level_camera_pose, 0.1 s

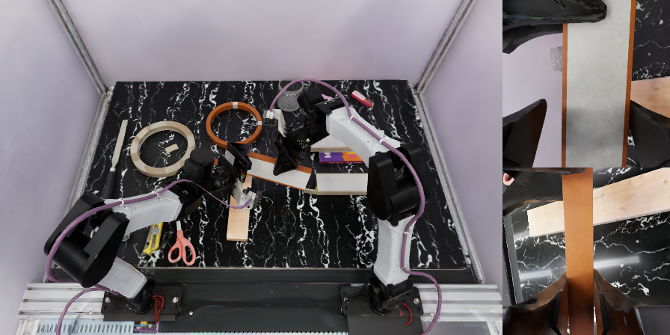R 55 823 503, -77 62 -15, 16 41 90, 22. L -28 807 516, 79 37 50, -19 91 -37, 87. Camera 949, -1 85 52, 100 2 0
R514706376423562485516541590022 L493702379579537550481591463087

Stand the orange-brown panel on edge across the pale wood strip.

R513705376422561486516541590000 L492702377578538549480590461087
